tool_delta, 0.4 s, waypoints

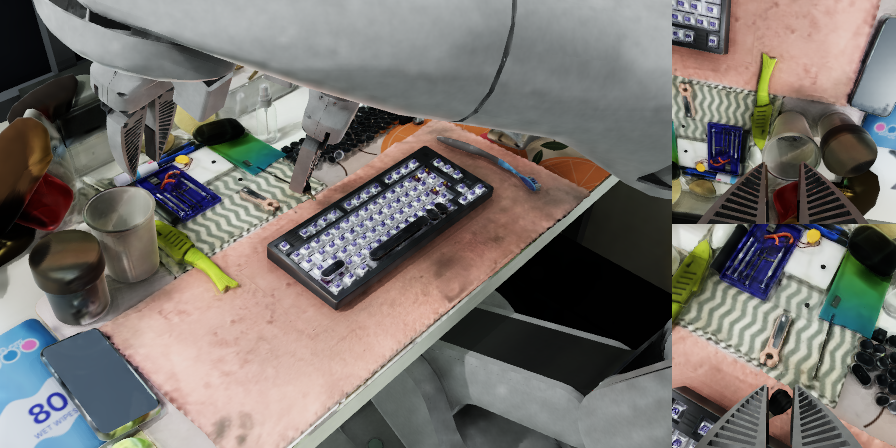R -49 666 846, -29 95 10, 31 0 95, 22. L -228 523 703, -24 95 20, -57 3 -82, 29. Camera 723, 0 67 75, 100 0 0

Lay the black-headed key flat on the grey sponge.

R481532472501501496497 L500500500500500500501
